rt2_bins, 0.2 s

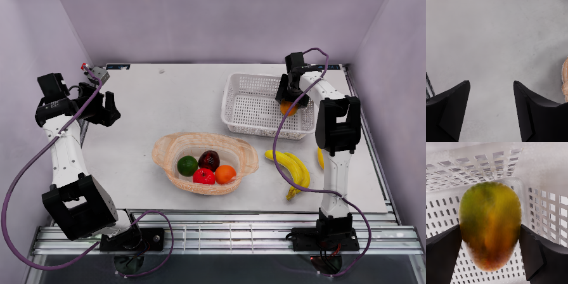R 521 -262 49, 45 -17 -88, -33 -94 1, 69. L 340 369 240, 74 -34 -59, -41 -91 0, 59. Camera -204 30 933, 52 2 -85, 0 -100 -2

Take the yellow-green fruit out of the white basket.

0 125 127 146 128 128 128 124 128 128 128 128 128 128 76
